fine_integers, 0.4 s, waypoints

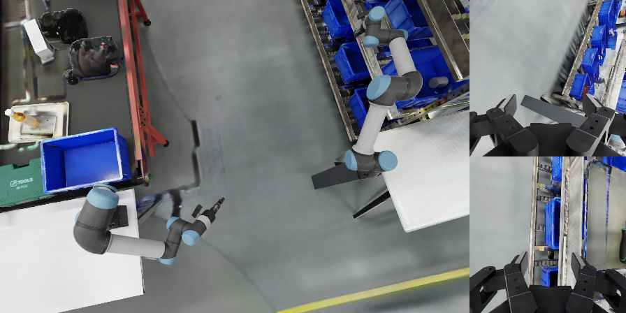R 860 -997 300, 28 -30 -91, 5 -95 32, 56. L -47 128 273, 50 -58 -64, 41 -49 77, 85. Camera -89 52 1650, 21 -4 -98, -19 -98 0
85992,-99684,29967,27942,1366,3876,5571,-4743,12814,27311,21565,7876,3706,8462

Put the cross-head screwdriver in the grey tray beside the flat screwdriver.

80789,-88099,33093,26146,3226,4289,5619,-4747,12812,27310,21564,7876,3703,8469
